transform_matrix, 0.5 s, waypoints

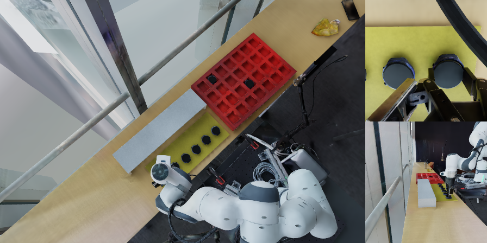R 476 346 33, 0 -1 -100, -1 100 -1, 43. Camera 341 362 1466, 20 -19 -96, -67 -74 1
matrix: -1.000 -0.008 -0.001 0.476 -0.008 1.000 -0.011 0.346 0.001 -0.011 -1.000 0.033; gripper: 0.043

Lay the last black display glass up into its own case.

matrix: -1.000 -0.007 -0.005 0.475 -0.007 1.000 -0.005 0.348 0.005 -0.005 -1.000 0.033; gripper: 0.008
